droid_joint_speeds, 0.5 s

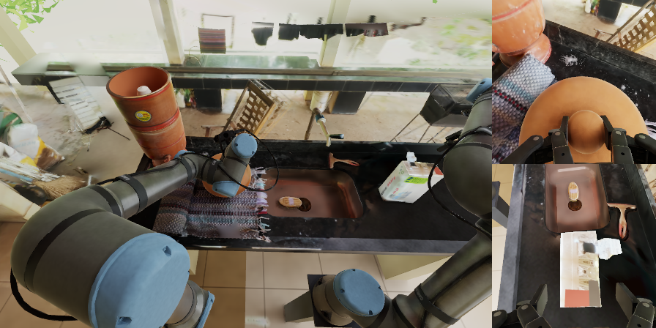R joints -131 -125 -50 -114 108 -130, 454 -769 275, -2 47 -88, 100 -6 -6, 88. L joints -110 -91 -123 -34 116 -45, 481 113 190, 49 29 -82, 49 -87 -1, 44. Camera -97 21 894, 63 0 -78, 2 -100 2

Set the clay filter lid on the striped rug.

[0.00, 0.00, 0.00, 0.00, 0.00, 0.00, 0.00, -0.05, -0.02, -0.18, 0.18, 0.03, -0.06, 0.96]
